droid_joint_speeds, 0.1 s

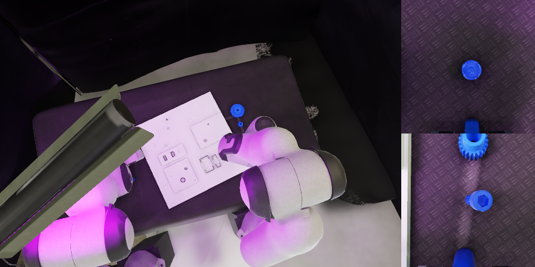R joints 5 15 -12 -161 29 174 2, 337 -337 36, -1 0 -100, 14 -99 0, 31. L joints -16 21 6 -150 -14 170 41, 416 204 28, 0 0 -100, 14 -99 0, 23. Camera 194 -61 1257, 20 -7 -98, -32 -95 0

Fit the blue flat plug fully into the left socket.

[0.64, -0.49, -0.91, -0.13, -1.06, -0.33, 0.78, 0.60, 0.00, 0.00, 0.00, 0.00, 0.00, 0.00, 0.00, 0.70]
